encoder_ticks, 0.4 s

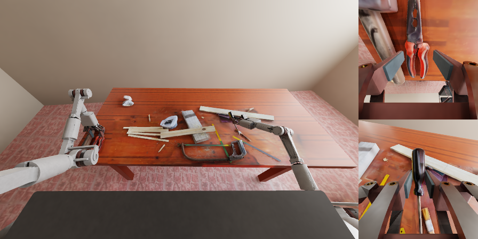R joints 112 -59 -96 -81 53 51 -27, 696 -397 82, 75 30 -58, 37 -93 1, 25. L joints -123 -80 85 -71 -5 118 6, 568 564 48, -22 -1 -98, 5 -100 0, 60. Torso joints 644. Base. Camera 113 -1 768, 64 0 -77, 0 -100 0
3325,1374,952,1127,2653,2628,1741,25,646,1135,3020,1239,1996,3388,2111,60,644,0,0,2048

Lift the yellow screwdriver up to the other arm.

3338,1371,950,1124,2636,2669,1762,0,643,1136,3019,1235,1996,3396,2111,60,644,0,0,2048
